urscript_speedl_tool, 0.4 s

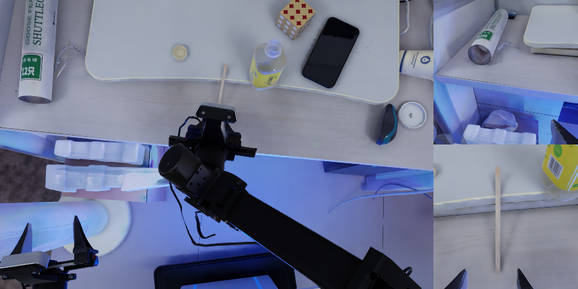R -1 710 158, 11 57 81, 99 4 -16, 36. L -311 669 -54, -15 23 96, 99 -1 15, 87. Camera 804, 0 99 15, 100 0 0

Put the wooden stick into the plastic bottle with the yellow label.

speedl(in_tool([0.004, -0.002, 0.057, 0.00, 0.01, 0.00]), a=5) # right
rq_move(153) # right
speedl(in_tool([0.000, 0.000, 0.000, 0.00, 0.00, 0.00]), a=5) # left
rq_move(0) # left
